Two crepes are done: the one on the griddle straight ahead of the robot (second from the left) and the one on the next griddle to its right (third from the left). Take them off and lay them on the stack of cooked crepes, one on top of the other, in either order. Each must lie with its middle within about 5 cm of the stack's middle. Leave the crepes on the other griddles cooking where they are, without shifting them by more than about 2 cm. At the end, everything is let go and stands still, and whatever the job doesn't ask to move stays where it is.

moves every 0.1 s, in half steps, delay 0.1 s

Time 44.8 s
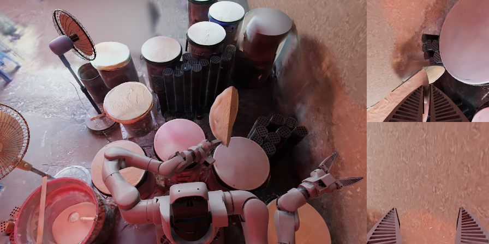C560 R675725319589491545546500411119e563734202 L545780377570547554462588471012e407730341

L454506564500482500490
L451510563498484502490
L449510563498484502490
L451508563500484500490
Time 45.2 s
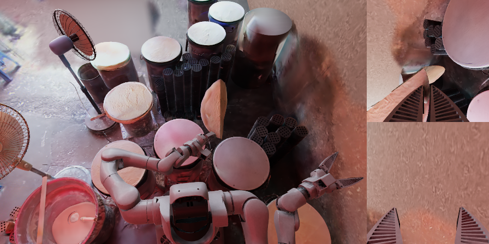C560 R675725319589491545546500411119e563734202 L536780389563547562466588468012e403730339

L451508561500482500490
L447510562498482500490
L447508560498484500490
L446510558498484500490
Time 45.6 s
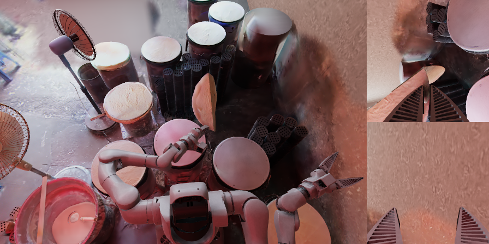C560 R675725319589491545546500411119e563734202 L527780401556546569470589464012e401729337

L448510557498484500490
L448508557500484500490
L444508556500484502490
L442510556498482502490
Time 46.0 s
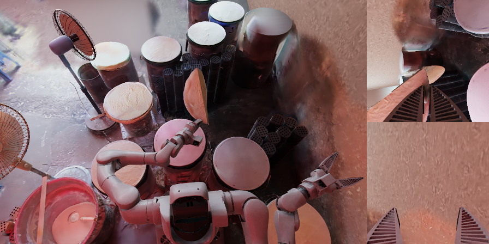C560 R675725319589491545546500411119e563734202 L518780413549546574474589462012e398729336

L444508556498482500490e492510491
L445508554498484500490e492512489
L445514550498486500490
L445512552498486500490
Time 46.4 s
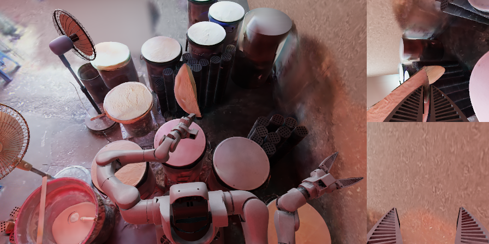C560 R675725319589491545546500411119e563734202 L507780424540546579479589459012e397730335

L443512552498484500490
L443510550500484502490
L443508550500484502490
L460504536498490500490
